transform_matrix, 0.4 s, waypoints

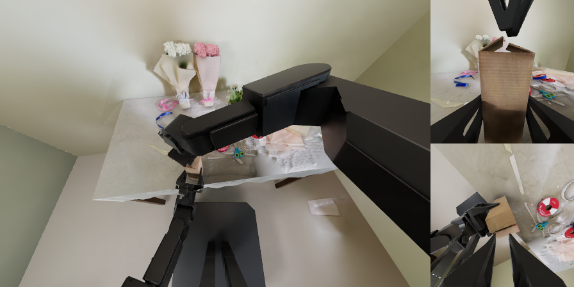R 391 112 222, 0 0 -100, 85 -53 0, 23. L 385 118 118, 98 -14 14, -15 -99 0, 60. Base. Camera 218 25 630, 50 0 -86, 0 -100 0
right matrix: 0.528 0.849 -0.004 0.391 0.849 -0.528 0.002 0.112 -0.001 -0.004 -1.000 0.222; gripper: 0.023
left matrix: -0.142 -0.146 0.979 0.385 0.020 -0.989 -0.145 0.118 0.990 -0.001 0.144 0.118; gripper: 0.060
base: 0.000 0.000 0.000

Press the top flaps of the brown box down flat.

right matrix: 0.526 0.851 -0.004 0.389 0.851 -0.526 0.003 0.114 0.000 -0.005 -1.000 0.223; gripper: 0.024
left matrix: -0.142 -0.147 0.979 0.386 0.021 -0.989 -0.145 0.118 0.990 0.000 0.143 0.118; gripper: 0.053
